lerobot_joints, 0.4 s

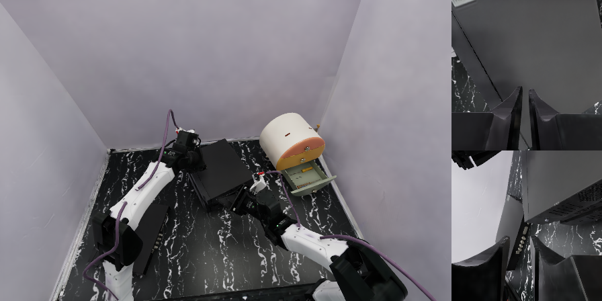R joints 30 82 35 34 -12 60, 325 -32 170, 71 67 -22, 18 -48 -86, 24. L joints -28 122 119 -46 -3 -34, 471 42 185, 62 -26 -74, 1 -94 33, 9. Camera -48 -33 873, 65 -2 -76, -7 -100 -3
{"right_j1.pos": 30.4, "right_j2.pos": 82.3, "right_j3.pos": 34.7, "right_j4.pos": 34.5, "right_j5.pos": -12.2, "right_j6.pos": 60.1, "right_grip.pos": 27, "left_j1.pos": -28.1, "left_j2.pos": 121.6, "left_j3.pos": 118.9, "left_j4.pos": -46.3, "left_j5.pos": -3.3, "left_j6.pos": -33.8, "left_grip.pos": 10}

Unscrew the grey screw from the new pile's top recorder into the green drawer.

{"right_j1.pos": 31.9, "right_j2.pos": 89.5, "right_j3.pos": 31.9, "right_j4.pos": 43.5, "right_j5.pos": -10.3, "right_j6.pos": 61.2, "right_grip.pos": 27, "left_j1.pos": -27.9, "left_j2.pos": 123.6, "left_j3.pos": 116.5, "left_j4.pos": -45.0, "left_j5.pos": -1.0, "left_j6.pos": -32.8, "left_grip.pos": 10}
